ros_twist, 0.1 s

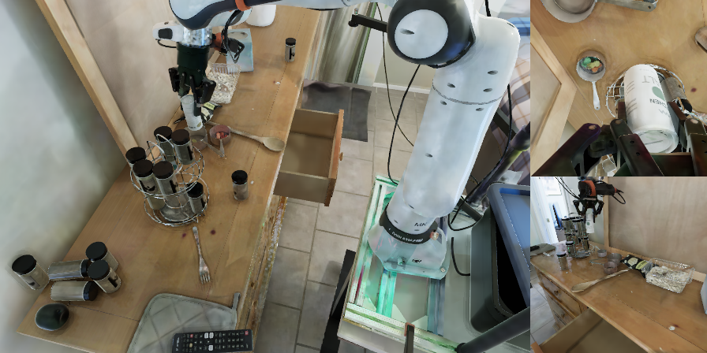R 603 4 523, 5 31 -95, -97 24 3, 41. Camera 169 579 1074, 24 -60 -77, -93 -37 0

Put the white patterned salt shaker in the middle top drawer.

twist: {linear: {x: -0.014, y: -0.214, z: -0.064}, angular: {x: -0.10, y: 0.12, z: -0.86}}
gripper: {position: 0.001}
